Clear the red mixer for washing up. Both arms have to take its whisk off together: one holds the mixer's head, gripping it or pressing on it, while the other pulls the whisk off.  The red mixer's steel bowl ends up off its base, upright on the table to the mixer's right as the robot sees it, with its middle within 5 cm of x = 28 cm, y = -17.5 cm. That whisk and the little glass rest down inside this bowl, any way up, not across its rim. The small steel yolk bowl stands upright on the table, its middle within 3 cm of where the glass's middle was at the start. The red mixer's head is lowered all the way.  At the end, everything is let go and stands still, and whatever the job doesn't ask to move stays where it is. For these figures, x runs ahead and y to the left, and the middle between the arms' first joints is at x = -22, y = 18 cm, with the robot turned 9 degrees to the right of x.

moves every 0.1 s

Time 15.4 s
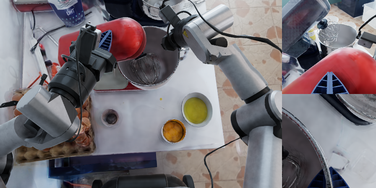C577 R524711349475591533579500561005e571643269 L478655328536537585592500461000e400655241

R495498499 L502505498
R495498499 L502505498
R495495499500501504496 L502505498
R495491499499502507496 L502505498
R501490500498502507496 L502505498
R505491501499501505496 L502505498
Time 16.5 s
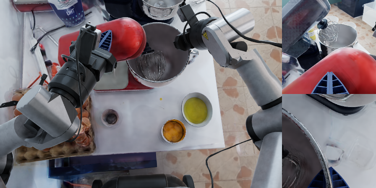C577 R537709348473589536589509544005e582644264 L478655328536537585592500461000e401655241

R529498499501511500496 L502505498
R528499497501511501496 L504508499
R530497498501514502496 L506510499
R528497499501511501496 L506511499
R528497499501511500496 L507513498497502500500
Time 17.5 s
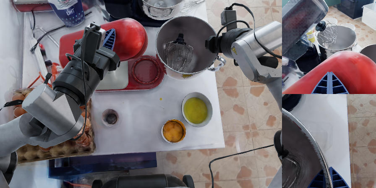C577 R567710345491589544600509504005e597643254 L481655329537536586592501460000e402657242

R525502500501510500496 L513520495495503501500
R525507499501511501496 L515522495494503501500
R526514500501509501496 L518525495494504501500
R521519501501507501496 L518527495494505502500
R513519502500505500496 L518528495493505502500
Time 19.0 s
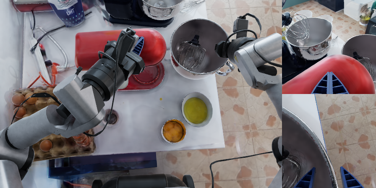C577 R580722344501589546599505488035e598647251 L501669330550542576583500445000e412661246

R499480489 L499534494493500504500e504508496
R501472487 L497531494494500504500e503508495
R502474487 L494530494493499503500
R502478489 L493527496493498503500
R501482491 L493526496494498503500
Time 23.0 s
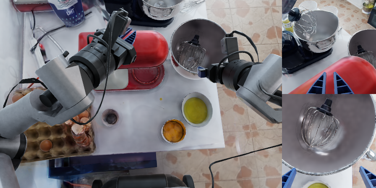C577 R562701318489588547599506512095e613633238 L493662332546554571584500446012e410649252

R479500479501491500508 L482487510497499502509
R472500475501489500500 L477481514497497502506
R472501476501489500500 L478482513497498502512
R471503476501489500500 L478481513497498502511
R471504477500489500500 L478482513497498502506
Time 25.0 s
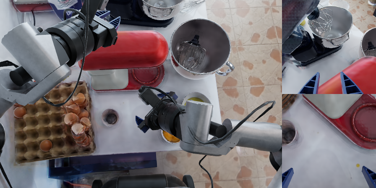C577 R505714286460585534568503573100e596653248 L481653339541561568586500449029e405634254

R465514487501489500500 Le497492500
R478509492500493500500
R479509492500493500500
R472511490501491500500
R467512487501490501500
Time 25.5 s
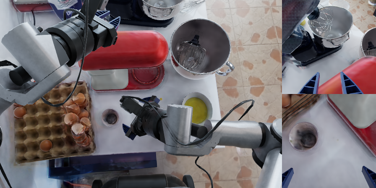C577 R490720281455585528555501584100e586659252 L481653339541561568586500449029e405632254

R478508492500493501500
R483507494500495500500e488501507
R483507494501495500500
R483507494501495500500
R486506495500495500500
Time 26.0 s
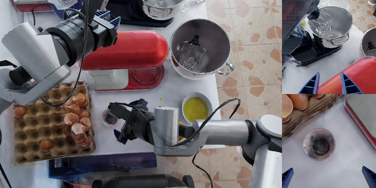C577 R482723278452585524547501588100e580661254 L481653339541561568586500449029e404632254

R488504496500496500500
R491503496
R492503497501498500500
R494503498501497500500
R494503497
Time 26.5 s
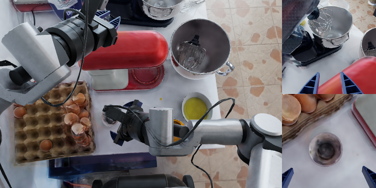C577 R479725276452584523543500590100e577662255 L481653339541561568586500449029e404632254

R493503497500498500500
R493503497
R496502498 Le499495500
R498501499 Le499495500
hold
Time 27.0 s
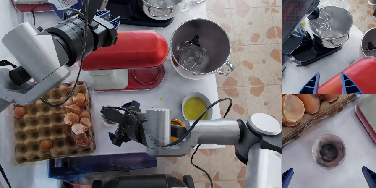C577 R477725276451584522542500591100e576662255 L481653339541561568586500449029e404631254

hold
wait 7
R497505501
R494509503
R489517504
R486523506
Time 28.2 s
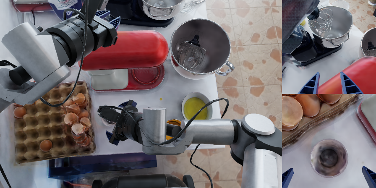C577 R473730277451584522542500591100e572664255 L481653339541561568586500449029e404631254

R484528507
R483530509
R489521505
R492517504499500500488
R491518505500499500488
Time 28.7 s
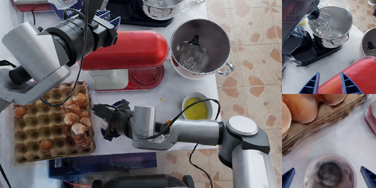C577 R467741280451584522541500591092e565668254 L481653339541561568586500449029e404631254

R494513503500500499460
R498504500500500500466e496505496
R500499500500500500479e500503497
R501500500499501500485
R500499500500501500485
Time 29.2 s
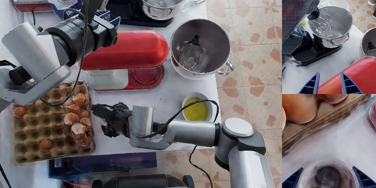C577 R466744281451584522541500591071e563669253 L481653339541561568586500449029e404631254

R500499500500500500485
R501492499
R502485500
R505473502
R506465502
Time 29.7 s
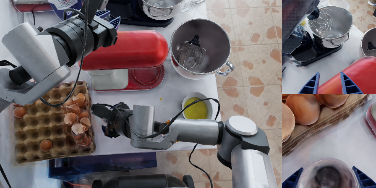C577 R467737280451585521541501591071e565667255 L481653339541561568586500449029e404631254

R504474502
R507475504
R514471504500502500487
R512468507501502501487e513491504
R518474509501502500487e517491501
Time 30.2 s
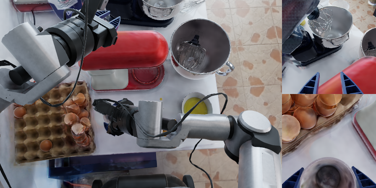C577 R472723281451584522542501591068e571662257 L481653339541561568586500449029e404631254

R526478511500503500490
R530480514501503500490
R531483515501503500490
R533485515501504500490
R533485516501504500490
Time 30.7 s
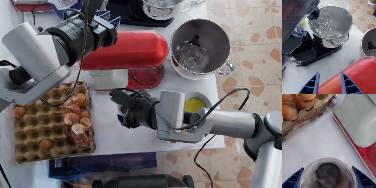C577 R486714287452584525547501588068e583656257 L481653339541561568586500449029e404631254

R523489511
R523489511501503500490
R528487512500503501490
R534485516501504500490
R525489513501503500490
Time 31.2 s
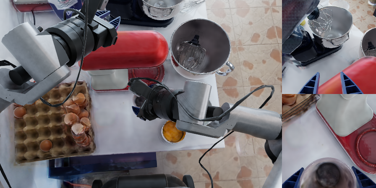C577 R499708293453584527551500586068e594649254 L481653339541561568586500449029e404631254

R523489510501503500490 L502501495499500501540
R528487512500503500490 L503502490499501501540
R534485516501504500490 L505502488499502502540
R524490513501503500490 L503503492499501501540
R524490511500503500490 L505504486499502501528
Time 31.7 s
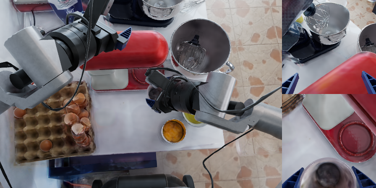C577 R511703298454584529554501584068e602642250 L482653335541563566585500447095e404630254

R528487513500503500490 L508506479498504502512
R536485518501505499490 L509508475498504503500
R524490512501503500490 L506506483498503502500
R522491514501503500490 L507506479498504503500
R525491517500504500490 L509508471497504504500e496491498
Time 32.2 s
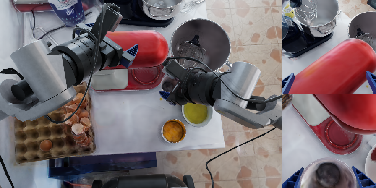C577 R522698303454583531558501582068e608635246 L486656325542567562582502443101e403630253

R531488522501505500490 L514509465497506504500e497489499
R520492514501503500490 L508505478499504503500
R517494517501503499490e501501498 L508505478499504503500
R517495521500503500490e499503501 L510507472498504503500
R520493527500504501490 L513508465497506504500
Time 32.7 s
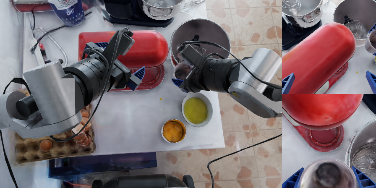C577 R533694313456583534562501578068e610633244 L491660310542572555577503436101e402627253

R514495517500503500490 L509505477498504503500e500486501
R510496521501503500490 L510505478498504502500e500483501
R509498527501503500490 L510507472498505503500
R511499533500504500490 L513509465497506504500
R506499521 L509505478498504503500
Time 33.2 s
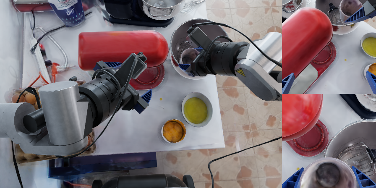C577 R539693325458583537566500575068e606634248 L497663296542577548572504431101e404622255

R504500523500503501490 L510506480499504502500e505489503
R502503530500503501490 L511510476498505503500e507488504
R503504537500504500490 L512513471497507504500
R501502526 L509508480498504503500
R501501527501503500490 L509511482498504503500
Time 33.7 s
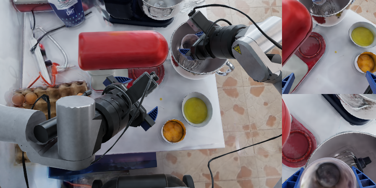C577 R540694339460583539570500572068e599636255 L501668286542580542567504426101e408619257

R502503532501503500490 L512515480498505503500e512494507
R503503537500503500490 L514518477497506503500e515494508
R501501527 L509512484499504503500
R500499512 L510516485498504503500
R499499502 L514523483497506504500
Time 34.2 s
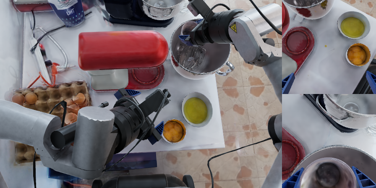C577 R541695351461583540572500569068e591636262 L506674278541584537561504421101e414619260

L514525483497506504500
L513528486497506504500
L514532487497506504500e518510507
L514533488497505503500e519511506
L513532490497505504500
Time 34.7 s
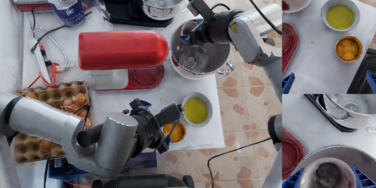C577 R541695351461583540572500569068e591636262 L514690270538588527552504415101e424625264

L513533492497505504500
L514535492497505504500
L509523494497504502500
L509523494497504502500
L511529494497504503500
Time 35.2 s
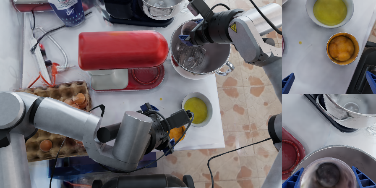C577 R541695351461583540572500569068e591636262 L520704268535591520545502411101e432631266

L512533491497505503500
L509522494498503502500
L507518495498503502500
L508518496499503502500
L507518495498502502500
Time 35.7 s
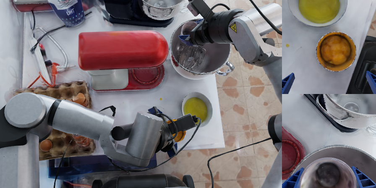C577 R541695351461583540572500569068e591636262 L523714266533593516541501409101e438637266

L506514495499502501500
L504511496499502501500
L504509496
L504508497499501501500
L503507497
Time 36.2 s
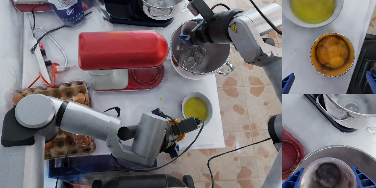C577 R541695351461583540572500569068e591636262 L526719265531594514538501408101e441639265

L503507497499502501500
L503507497
L503506497
L502504497
L501502498
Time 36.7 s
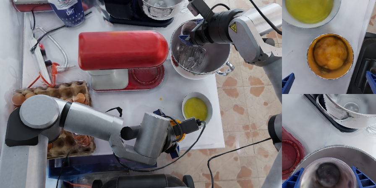C577 R541695351461583540572500569068e591637262 L527722264531594513537500407101e443640265

hold
hold
R505512502
R510524505
R509536502
R504539500
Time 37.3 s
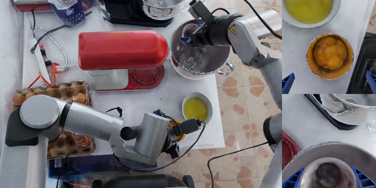C577 R543704352461582541572500570068e589640262 L527722264531594513537500407101e443641265

R501526498
R502525499 L502512501
R501530501 L503524502
R502526498 L500519501
R502521497 L501517501
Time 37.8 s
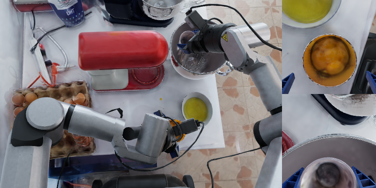C577 R542716352460582541572500570068e586646261 L528729264531594512536500407101e444645264

R503522499 L504521503
R502524498 L504523502
R503522498 L506519503
R502518499 L508515503
R501517499 L507514503
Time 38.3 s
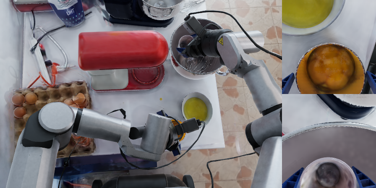C577 R543725352461583540572500570068e582649262 L530737266531594512536500407101e448649262

R501517499 L508514503e507513494
R502517499 L507514504e508513493
R503512499500501500514 L505508502499499500474
R503506499500501500514 L502502501499500500474
R503502499500501500511 L501499500499500500485
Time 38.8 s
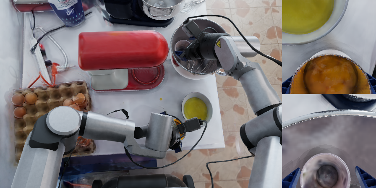C577 R542730352460582541572500569080e580651262 L533742267531594512536500407090e451653260

R502501499 L500499500500499500487
R503501500 L500499500500499500487
R504501500 L500499500500500500487
R502501500
R505489496 L499495501
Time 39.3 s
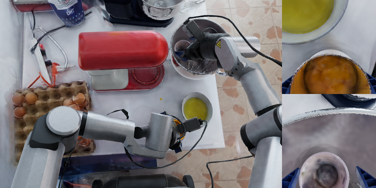C577 R543730352461582541572501569081e581651261 L533742266530595512536500407090e450653260

R508479492 L498490501
R511474490 L496482503
R510474489 L495476504
R512471488501501500500 L488474506
R513468488501502501500e526493484 L481476507501501499490
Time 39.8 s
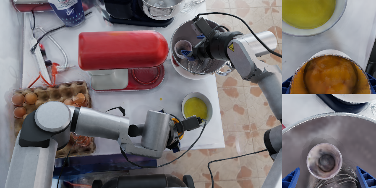C577 R547718347461582542573500568081e592646256 L530734267531595511536500407090e447649262

R514468488502502501500e524493482 L471486509501502500490
R514468489503504502500 L466494509500503500490
R513474490502503501500 L468499509e467500497
R512475490502503501500 L467501507500502500490e467502494
R512472489502504502500 L467500507500503500490
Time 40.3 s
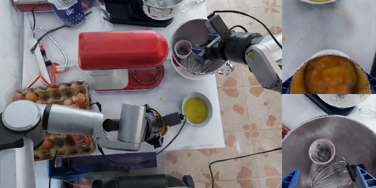C577 R555701342461579547578500563081e604641248 L513730271531594510531500405090e429645262

R512473490502503502500 L468499508
R512473490502503502500 L467500507500502500490
R513472489502504502500 L465501507499503500490
R513474490502504501500 L465501507
R507486495 L466500507500501500490e471496487
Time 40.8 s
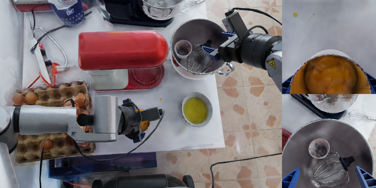C577 R560689338462576552581500558081e612634240 L498730275532594509527500404090e416641259

R501496498 L465501506500503500490e470497485
L468501507
L468499508500502500490
L466499508
L467501508500501500490
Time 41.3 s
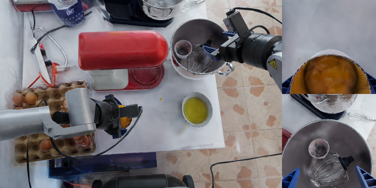C577 R561688337463576553581500558081e612633240 L482730278532594507521500402090e403637252

L470507506
L472512506499501500490
L479518503
L488520502
L495519500e500515495
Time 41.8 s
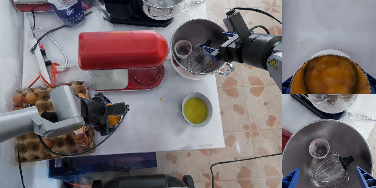C577 R561688337462576553581500558081e612633240 L471737280533594506519500402090e399638248

L498517500e502515496
L500513500
L500510500
L500506500501500500514
L499503499500500500513
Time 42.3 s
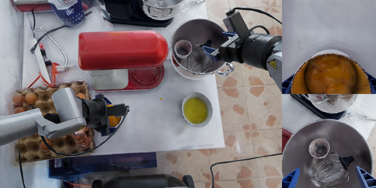C577 R561688337462576553581500558081e612633240 L471742281533594507519500402096e399643247

L500501499500500500510
hold
hold
hold
hold
L499488499499500503500
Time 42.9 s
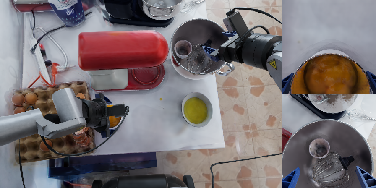C577 R561688337462576553581500558081e612633240 L471742280533594507519500402101e399643247

L499475499499500505500
L502464503500500505500
L502466504500500505500
L502474504500500504500
L502478503
